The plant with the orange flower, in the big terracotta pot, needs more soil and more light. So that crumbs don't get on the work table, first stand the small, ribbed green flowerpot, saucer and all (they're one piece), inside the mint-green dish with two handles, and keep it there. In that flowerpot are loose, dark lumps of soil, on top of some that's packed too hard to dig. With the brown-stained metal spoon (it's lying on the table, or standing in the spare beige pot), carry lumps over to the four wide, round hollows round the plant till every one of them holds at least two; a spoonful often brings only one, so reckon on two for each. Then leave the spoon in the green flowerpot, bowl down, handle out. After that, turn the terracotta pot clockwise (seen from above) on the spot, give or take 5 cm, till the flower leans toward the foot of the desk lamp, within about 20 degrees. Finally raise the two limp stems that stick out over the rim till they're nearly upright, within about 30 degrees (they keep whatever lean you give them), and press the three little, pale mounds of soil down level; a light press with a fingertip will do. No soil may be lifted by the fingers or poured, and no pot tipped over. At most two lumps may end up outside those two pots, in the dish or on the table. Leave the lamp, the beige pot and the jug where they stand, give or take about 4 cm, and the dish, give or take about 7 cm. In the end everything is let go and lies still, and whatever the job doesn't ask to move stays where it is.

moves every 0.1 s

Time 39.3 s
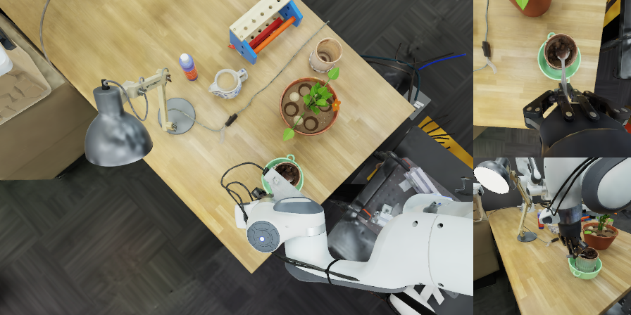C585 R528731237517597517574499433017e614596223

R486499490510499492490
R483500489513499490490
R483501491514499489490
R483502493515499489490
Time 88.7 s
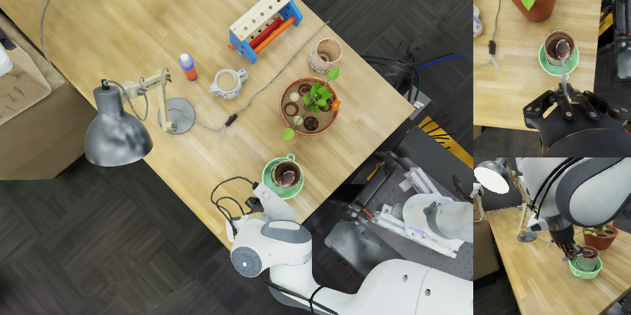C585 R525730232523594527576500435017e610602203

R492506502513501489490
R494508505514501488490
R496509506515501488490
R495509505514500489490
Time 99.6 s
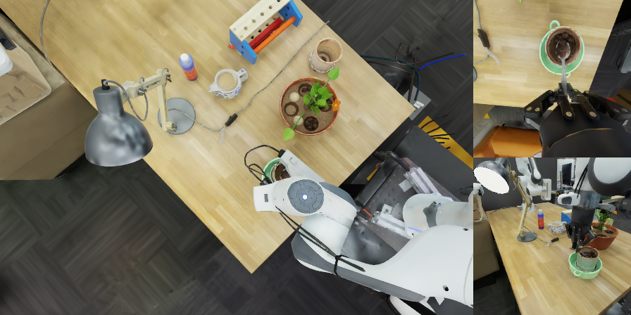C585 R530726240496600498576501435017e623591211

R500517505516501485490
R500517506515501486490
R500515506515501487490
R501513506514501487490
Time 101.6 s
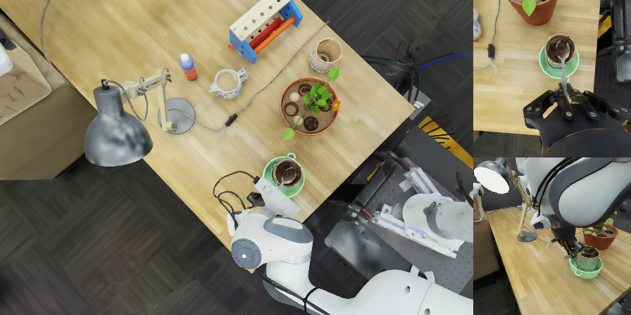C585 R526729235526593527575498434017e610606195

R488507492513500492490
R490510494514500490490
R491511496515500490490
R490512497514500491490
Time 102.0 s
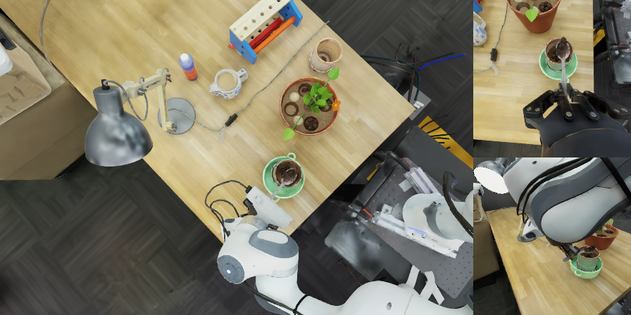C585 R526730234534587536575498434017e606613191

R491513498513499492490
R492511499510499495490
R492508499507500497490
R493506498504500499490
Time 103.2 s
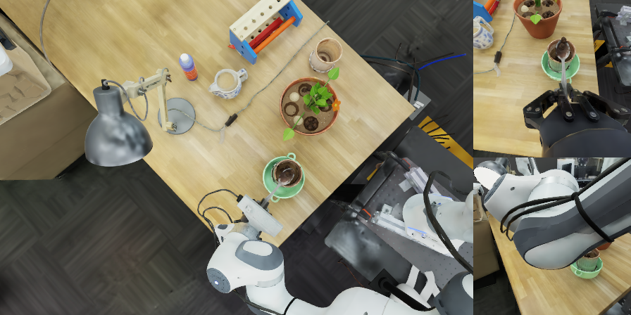C585 R523733234539580545576500435017e601621188

hold
hold
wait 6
R501484517
R501469535
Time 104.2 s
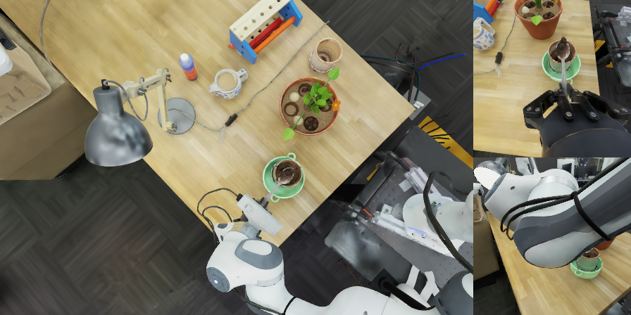C585 R523732236539580546576500435017e601621188

R501467548499499501490
R501472553497498501490
R503482542496497500490
R502493540496495501490
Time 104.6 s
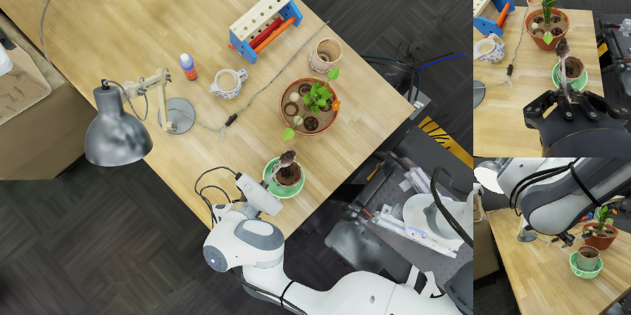C585 R522724249539580545575500434017e601617193

R500501540497493501490
R499504535498492502490
R498503539498492502490
R497501542497492502490
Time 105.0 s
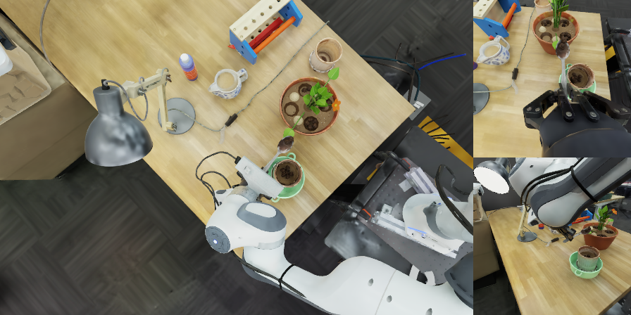C585 R522724261537580546578500437017e600617198

R497499536497493502490
R497498540497494503490
R497497542496494503490
R498498534496494503490
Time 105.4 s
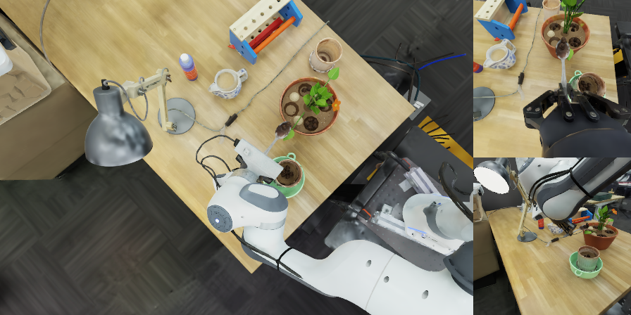C585 R521724273535582546580500440017e598616202

R498496537493499507490
R497494539489504510490
R497495529489504510490
R497494525486507512490
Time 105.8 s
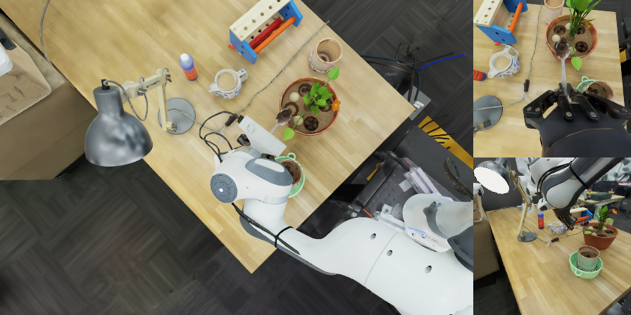C585 R521722285532586539577500436017e598615209

R495494518484510515490
R496493514482510517490
R497491515481509519490
R500488514481506521490
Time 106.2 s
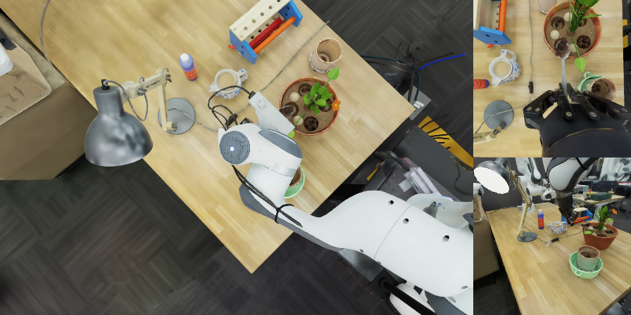C585 R521720290525593525569500428017e599611217

R503488511481505522490
R508487508481503522490
R510487507482503522490
R513485505482500523490
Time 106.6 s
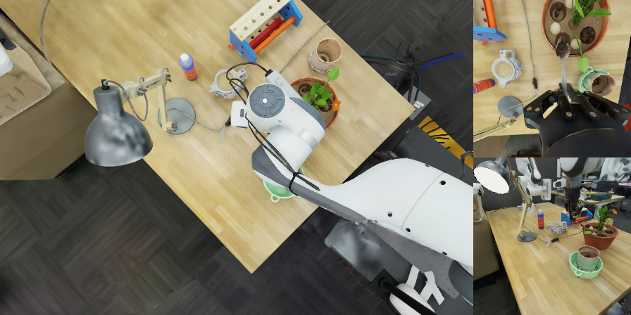C585 R522716296509599506564499423017e606604226

R514484504483499523490
R517484504484498524490
R518484506484498524490
R517489505487498520490
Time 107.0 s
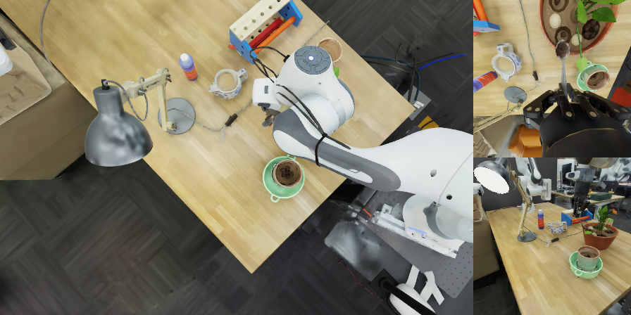C585 R526711299489599488564498424017e614597233

R514494504490499515490
R510499501494499511490
R505502497497499507490
R503504496499499505490
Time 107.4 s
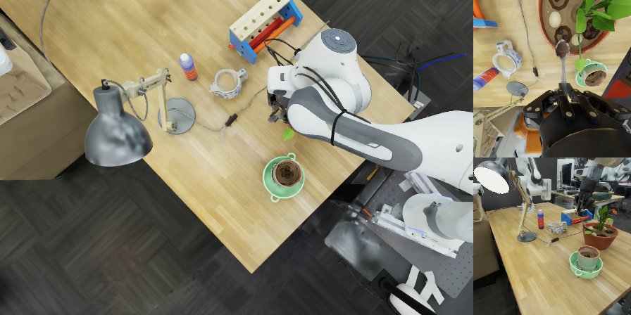C585 R529709301478595480565499424017e619594237

R502504496499499503490
R502504498500499503490
R503503500500500503490
R503503501500500503490
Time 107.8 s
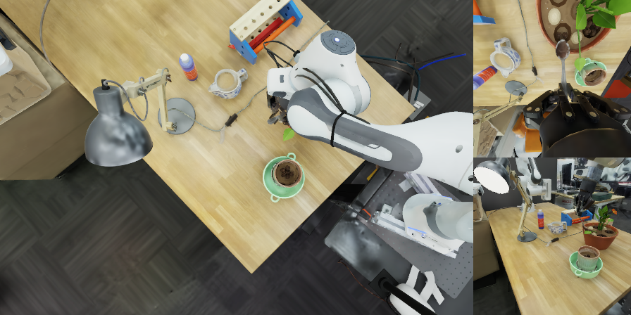C585 R529709299478595479566499424017e619594237

R503503502
R503502502
R501501502
R500499501
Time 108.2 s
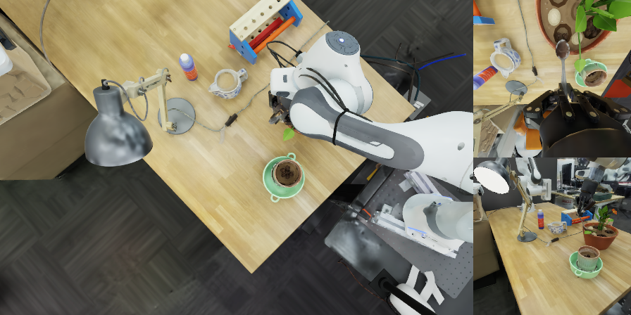C585 R530710300476595479566500424017e620594237

hold
hold
hold
hold
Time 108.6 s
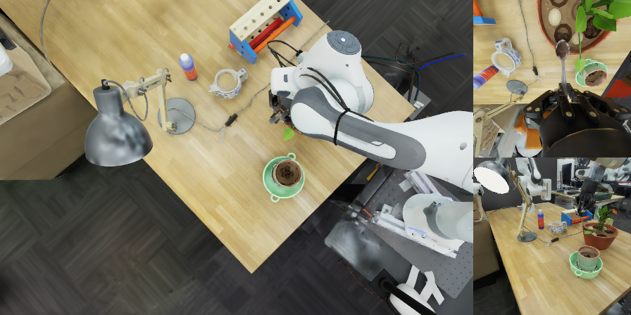C585 R530709300475595479565500424017e620593237

hold
R494480495
R488460490502500498490
R491450474498499502490
R499448459493497505490
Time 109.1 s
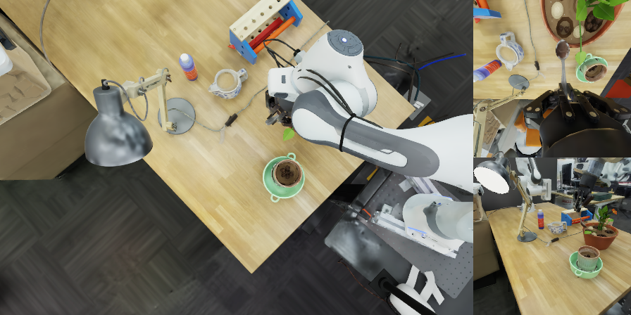C585 R526703298474594480566503425017e623591236

R511462451490496506490
R521476448488496507490
R522486450489496507490
R522491448489495508490
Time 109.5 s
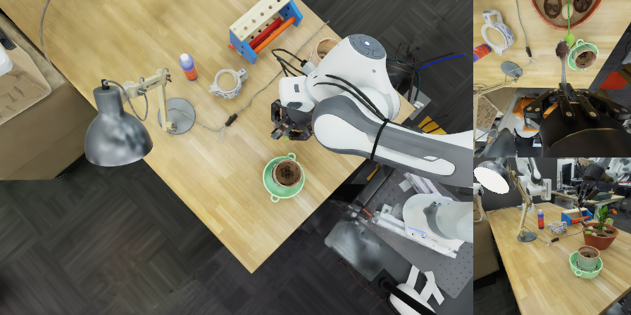C585 R529693283467589470569501428017e635585234

R520491449489495508490
R517492453490495508490
R517492454491495509490
R516493456491495509490
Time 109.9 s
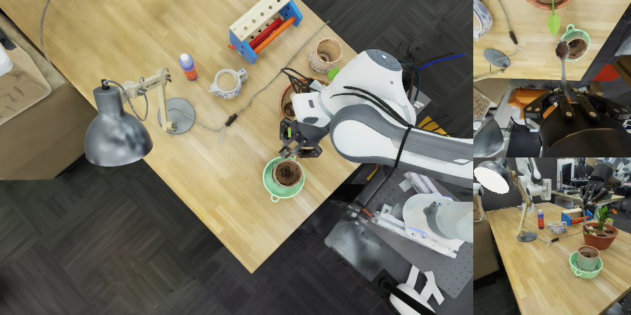C585 R534692269462583459573500431017e644582233

R515494460492496509490
R511495471494497507490
R509498476495498506490
R507500481495499506490
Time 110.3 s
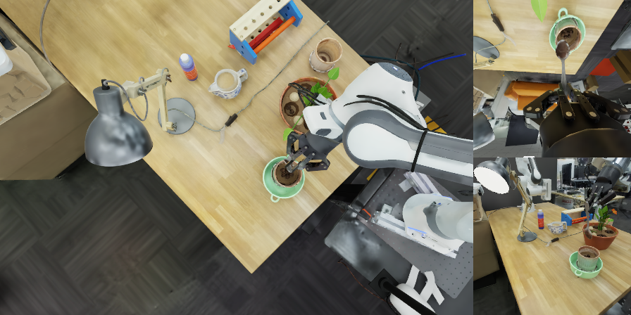C585 R537691260458577452575500434017e650581233

R505502483496500505490
R504503486496500504490
R503502488497500504490
R501501490498500503490
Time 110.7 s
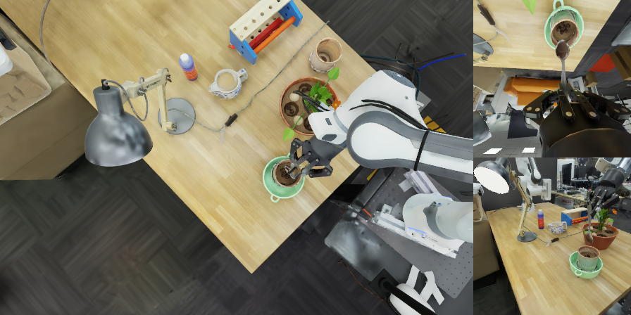C585 R539693255455573448575500434017e652581233

R501500491498500503490
R501500492498500503490
R500500492498500503490
R500499495
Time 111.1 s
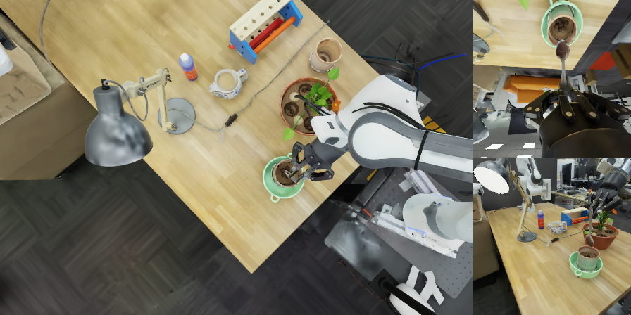C585 R540694253454571447575500434017e652581233

R499498497
R498496499
R497495500
R496495500
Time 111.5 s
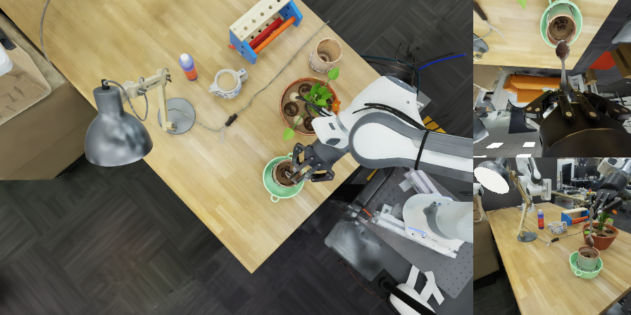C585 R541694252453570446575500434017e653581233

R497496500
R497498500
R498499501
hold
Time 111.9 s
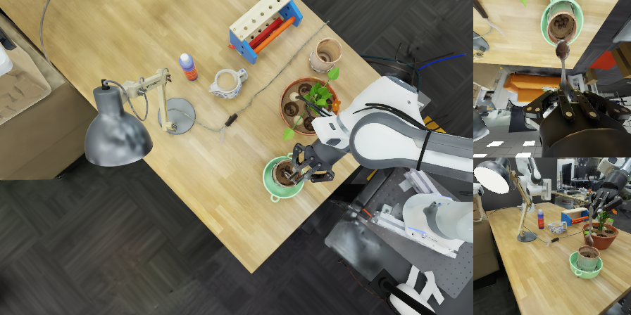C585 R540694252453570446575501434017e653581232

hold
R496515497499500501490
R493529494498501502490
R491544491497500502490
R493545493
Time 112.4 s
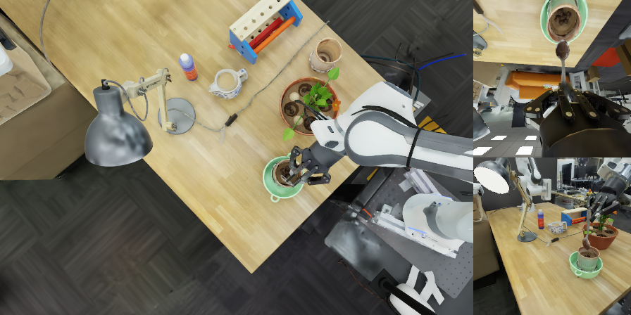C585 R538698250449566445574501433017e649581232

R497546499498499500490
R500543504
R500539505500499499490
R499538504501498498490
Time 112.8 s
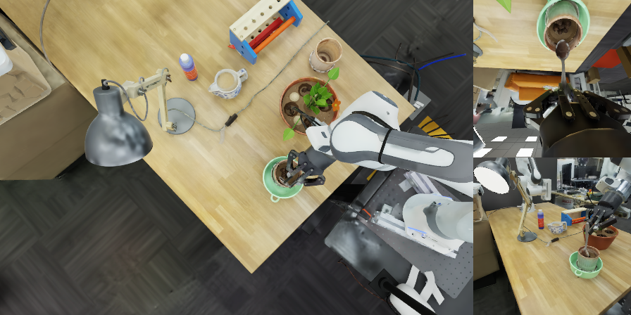C585 R539710249449567445574501433017e640583232

R493528500507498493490
R487519497514499488490
R483513494518499485490
R483509490520500482490
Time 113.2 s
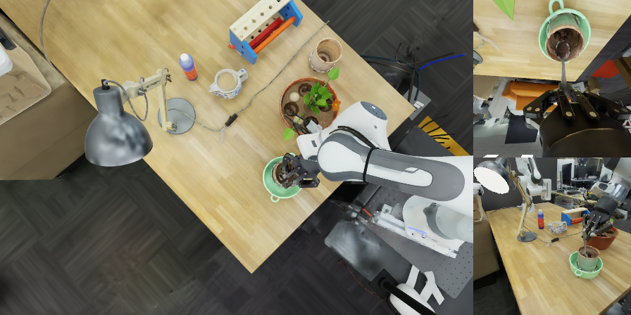C585 R537717248457578454575502434017e635585230

R485510489519500482490
R489511491517501484490
R493510496511502488490
R495512499509502490490
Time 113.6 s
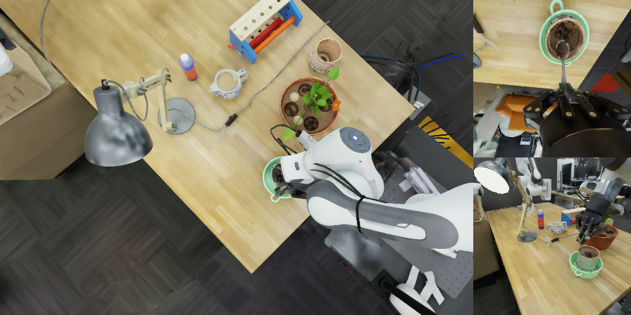C585 R533718243469589468576503435017e634585226

R496514502509502490490
R496515503509502490490
R495516501509501490490
R496514501506501492490
